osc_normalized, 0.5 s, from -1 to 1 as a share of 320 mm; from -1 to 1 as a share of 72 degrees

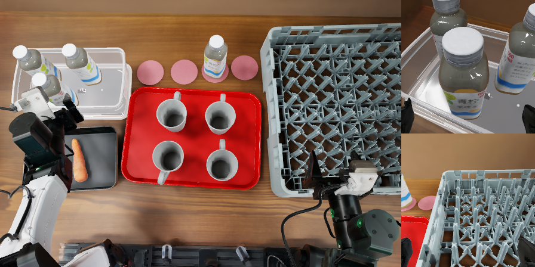R 252 -275 234, 96 1 -27, 1 -100 -1, 88. L 391 411 166, 82 35 -46, 39 -92 1, 89. Camera 145 5 880, 23 2 -97, 2 -100 -2

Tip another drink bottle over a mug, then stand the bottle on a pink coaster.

[0.000, 0.000, 0.000, 0.000, 0.000, 0.000, -0.87, 0.002, 0.003, 0.001, 0.000, 0.002, 0.004, -0.90]
